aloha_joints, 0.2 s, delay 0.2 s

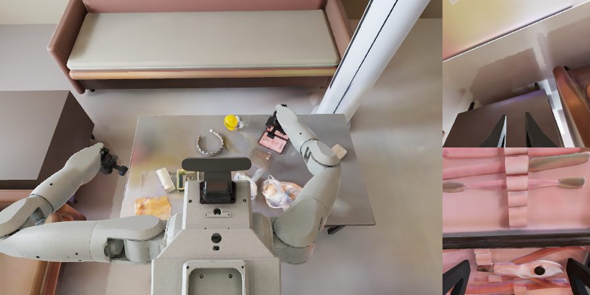R joints -62 -35 83 48 38 36 57, 741 -336 16, 10 -6 -99, 54 84 0, 88. L joints 46 91 -71 -107 -18 -1 64, 422 558 152, 7 15 -99, -92 38 0, 18. Camera -168 -16 1382, 50 1 -86, 0 -100 -1
[0.795, 1.595, -1.242, -1.866, -0.320, -0.011, 1.122, 0.20, -1.086, -0.616, 1.447, 0.845, 0.655, 0.623, 0.987, 0.98]

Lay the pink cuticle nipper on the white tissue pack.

[0.795, 1.595, -1.242, -1.866, -0.320, -0.011, 1.122, 0.19, -1.085, -0.616, 1.444, 0.844, 0.654, 0.626, 0.984, 0.53]
